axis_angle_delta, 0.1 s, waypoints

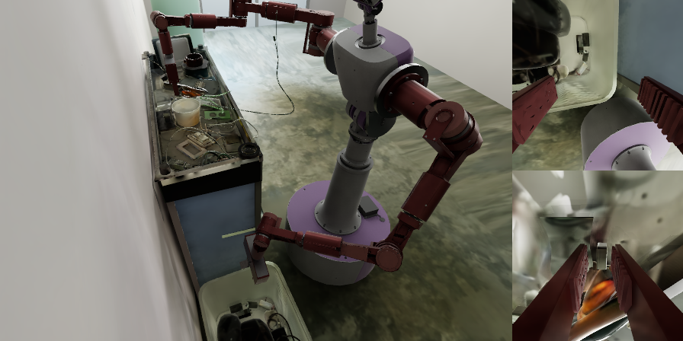R 709 -492 40, -1 4 -100, -2 -100 -4, 19. L 570 257 -371, 4 -24 -97, -1 -97 24, 71. Base. Camera 729 800 697, -22 -69 -69, -95 30 0

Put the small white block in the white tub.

right position: 0.0 0.0 -0.3; rotation: -0.36 0.90 0.26 0.3; gripper: 1.8
left position: 0.0 0.0 0.0; rotation: 0.13 0.71 0.69 0.2; gripper: 7.2
base: 0.0 0.0 0.0
